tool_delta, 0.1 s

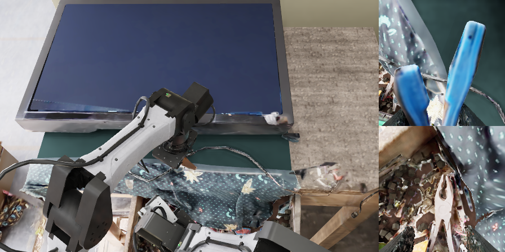R -95 907 250, -23 84 49, 74 -18 65, 46. L -79 803 393, -11 99 10, 52 -3 85, 41. Camera 873, -4 86 51, 100 5 0

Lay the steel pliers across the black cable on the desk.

R466511542488487502501 L500497521505501498459
